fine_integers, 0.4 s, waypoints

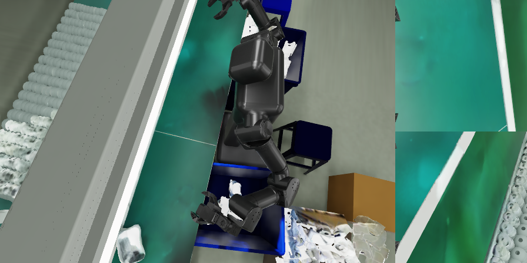R 266 -556 614, 73 36 -58, 46 -89 2, 94. L 211 547 546, 61 -31 -73, -39 -92 5, 94. Camera 208 513 1602, 4 -29 -96, -99 -12 0
26591,-55572,61375,-25565,-6331,-13184,9440,21109,54717,54591,27006,-5254,10498,9440

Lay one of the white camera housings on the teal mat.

26591,-55572,61375,-25565,-6331,-13184,9440,10647,55198,48617,29285,-3304,5988,9440
